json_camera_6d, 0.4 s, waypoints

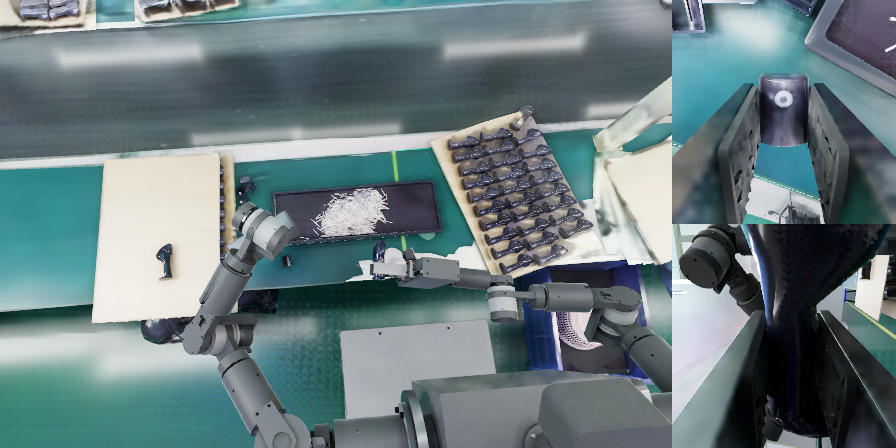R 92 101 954, -98 -11 -17, -20 26 95, 17. L -164 71 1100, 3 28 96, 84 -53 13, 18. Camera 1139, 0 -27 -96
{"right": {"position": [0.092, 0.101, 0.954], "rotation": [0.064, -0.959, 0.275, -0.195, 0.259, 0.946], "gripper": 0.017}, "left": {"position": [-0.164, 0.071, 1.100], "rotation": [-0.541, -0.802, 0.253, 0.840, -0.526, 0.130], "gripper": 0.018}}

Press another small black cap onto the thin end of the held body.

{"right": {"position": [0.092, 0.101, 0.954], "rotation": [0.064, -0.959, 0.275, -0.195, 0.258, 0.946], "gripper": 0.000}, "left": {"position": [-0.029, 0.031, 0.995], "rotation": [-0.193, -0.940, 0.279, 0.981, -0.183, 0.065], "gripper": 0.006}}
